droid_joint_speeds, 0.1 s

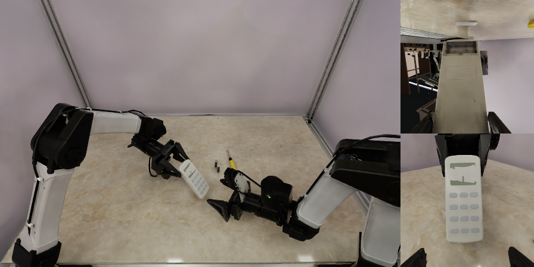R joints 58 106 22 72 -1 0, 217 -44 86, 50 84 -21, 86 -51 -2, 82. L joints -28 127 92 -61 76 -84, 277 66 128, -48 -84 -24, 87 -50 0, 53. Camera -166 7 644, 77 0 -64, 0 -100 -1

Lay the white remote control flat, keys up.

[0.01, 0.01, 0.03, -0.01, 0.01, 0.00, 0.08, 0.00, 0.00, 0.00, 0.00, 0.00, 0.00, 0.87]
